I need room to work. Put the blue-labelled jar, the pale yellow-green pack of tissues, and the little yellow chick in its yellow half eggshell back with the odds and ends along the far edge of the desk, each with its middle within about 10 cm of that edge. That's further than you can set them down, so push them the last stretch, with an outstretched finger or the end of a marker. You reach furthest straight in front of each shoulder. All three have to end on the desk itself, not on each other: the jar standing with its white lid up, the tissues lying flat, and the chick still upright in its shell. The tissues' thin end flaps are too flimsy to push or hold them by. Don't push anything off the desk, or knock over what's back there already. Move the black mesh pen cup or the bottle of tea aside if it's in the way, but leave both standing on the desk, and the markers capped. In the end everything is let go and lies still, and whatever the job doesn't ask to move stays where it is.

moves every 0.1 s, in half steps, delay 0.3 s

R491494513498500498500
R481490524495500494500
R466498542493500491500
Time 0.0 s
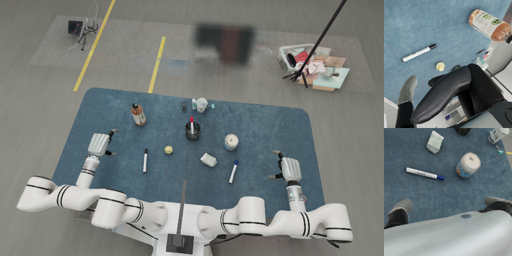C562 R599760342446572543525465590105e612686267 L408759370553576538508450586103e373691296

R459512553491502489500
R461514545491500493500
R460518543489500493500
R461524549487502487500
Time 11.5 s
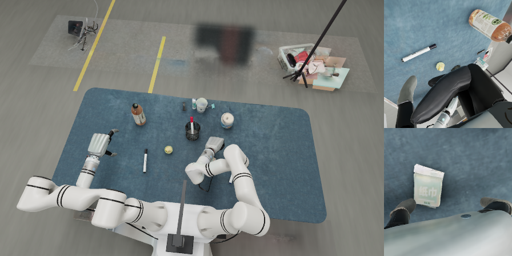C562 R532798374500600500538500592095e547715331 L408759370553576538508450586103e373691296

R492510485e474500499
R495510489500502498500
R497512490
R497512492
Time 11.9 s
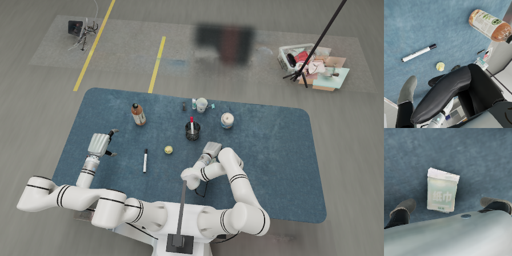C562 R529801368499600500541500591095e542719329 L408759370553576538508450586103e373691296

R497512492
R497512492500502500500
R498506496e484496500
Re486492502
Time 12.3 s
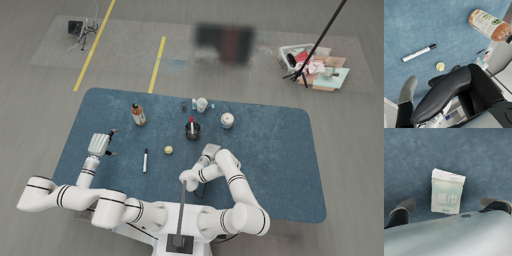C562 R529803366500600500542500591095e540720328 L408759370553576538508450586103e373691296

hold
hold
hold
R500514500500500500481
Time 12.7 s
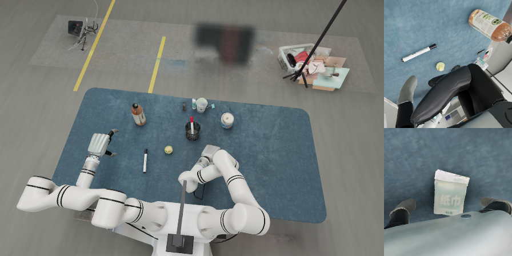C562 R528804365500600500543500590095e538720328 L408759370553576538508450586103e373691296

R500524500500500500481
R500526498500500500490
R500518498
R500514498
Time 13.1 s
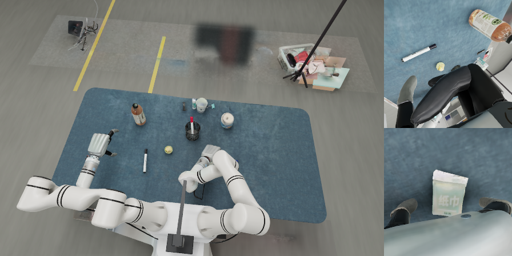C562 R528806366500600500543500590086e538720328 L408759370553576538508450586103e373691296

R500514500e486498498
R500514500e484496498
R498514500
R498516498
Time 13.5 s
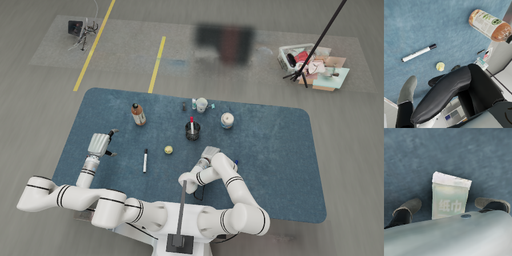C562 R528809365500600500543500590080e536723326 L408759370553576538508450586103e373691296

R500510498
hold
hold
hold
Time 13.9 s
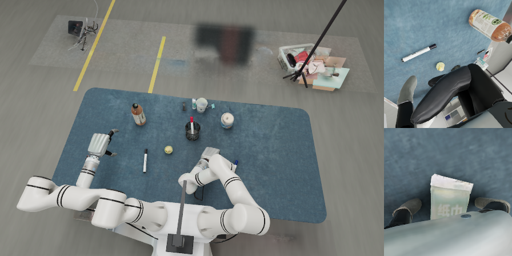C562 R528812366500600500543500590080e534723325 L408759370553576538508450586103e373691296

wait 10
R500504500498500500495
R500504500498500500495
R500504498498500500489
R500500498500500500489
R500498498500500500489
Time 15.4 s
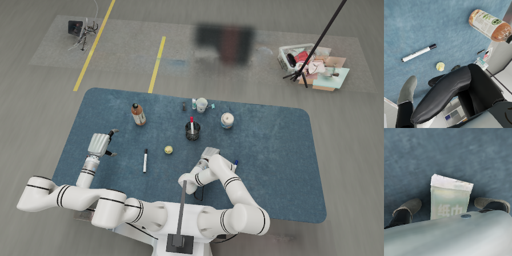C562 R528812366500600500543500590078e534723325 L408759370553576538508450586103e373691296

R500496496500502500489
R500496496500500500489
R498498498500500500489
R500500498500500500489
